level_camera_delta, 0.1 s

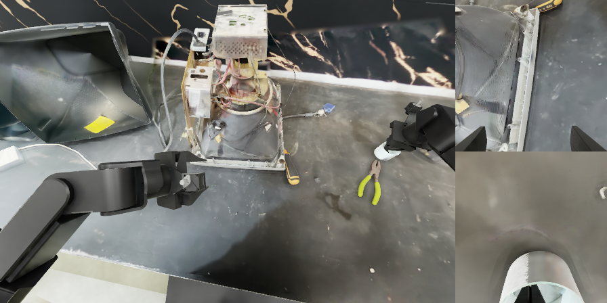R 517 503 307, 5 99 16, 94 1 -34, 1. L -55 375 158, 67 63 39, 7 47 -88, 55. Base. Camera 540, 0 87 50, 100 0 0

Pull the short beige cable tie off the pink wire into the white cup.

R503497501500500500499 L500500500500500500501 B500500500
